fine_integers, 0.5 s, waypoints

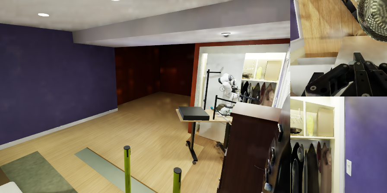R 279 -185 299, -14 -3 -99, 61 78 -11, 0. Camera -2634 1396 1067, 96 5 -26, 5 -100 0
27910,-18461,29883,-9905,-28534,1115,17

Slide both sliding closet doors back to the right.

29899,-12612,27241,-6573,-29565,2442,0
